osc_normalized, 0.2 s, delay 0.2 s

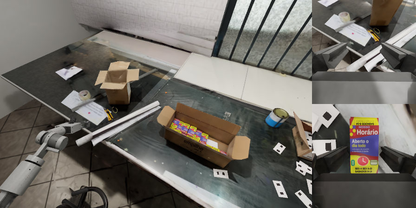R 116 -790 18, -31 -14 -94, -43 90 1, 74. L 688 488 212, 73 1 -68, 1 -100 0, 74. Base. Camera 106 2 1007, 69 0 -73, 1 -100 0

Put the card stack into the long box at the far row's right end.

[0.000, 0.000, 0.000, 0.000, 0.000, 0.000, -0.16, 0.000, 0.000, 0.000, 0.000, 0.000, 0.000, -1.00, 0.000, 0.000, 0.000]
